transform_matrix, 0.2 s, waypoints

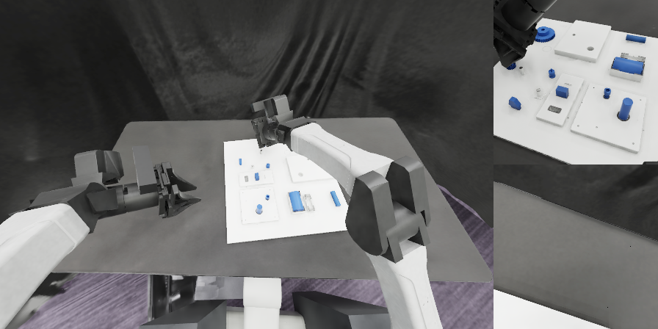R 594 -31 31, 69 25 -68, 34 -94 0, 41. L 344 182 130, 37 -82 -43, -91 -41 0, 35. Camera 157 37 547, 54 1 -84, -4 -100 -4
right matrix: 0.634 0.343 0.693 0.594 0.231 -0.939 0.254 -0.031 0.738 -0.001 -0.675 0.031; gripper: 0.041
left matrix: 0.177 -0.912 0.371 0.344 -0.394 -0.410 -0.822 0.182 0.902 -0.001 -0.432 0.130; gripper: 0.035

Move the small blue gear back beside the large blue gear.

right matrix: 0.645 0.359 0.674 0.590 0.240 -0.933 0.268 -0.027 0.726 -0.011 -0.688 0.031
left matrix: 0.177 -0.912 0.370 0.344 -0.394 -0.410 -0.823 0.182 0.902 0.000 -0.431 0.130
